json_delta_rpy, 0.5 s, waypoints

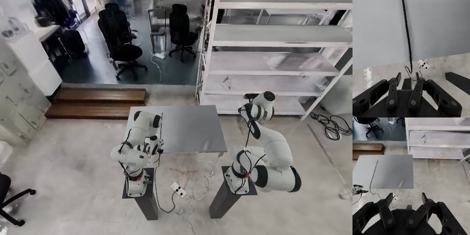R 341 -464 1460, 46 -1 -89, -1 -100 0, 89. L 384 281 772, 9 -3 -100, -15 -99 2, 49. Camera -555 103 2431, 66 -2 -75, -3 -100 0

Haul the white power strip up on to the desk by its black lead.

{"left": {"position": {"x": 10.9, "y": -11.1, "z": -87.8}, "rotation": {"roll": 0.0, "pitch": -0.3, "yaw": 1.6}}}
